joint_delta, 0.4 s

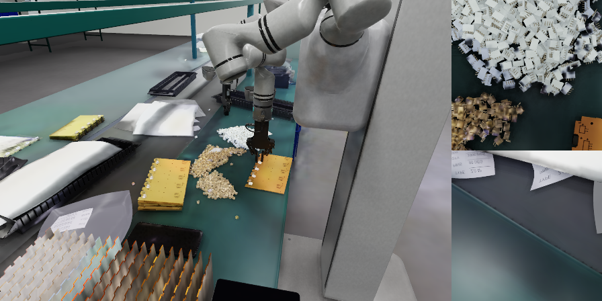R joints 48 75 -143 -47 -88 -65 153, 371 -373 11, 0 0 -100, 53 -85 0, 8. L joints -71 -115 150 95 121 84 -203, 163 2 18, 0 0 -100, -99 -12 0, 13. Camera 66 803 479, 22 -85 -48, -97 -25 0

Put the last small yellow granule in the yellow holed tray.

R500418488267469486649492 L527607498637474524545499
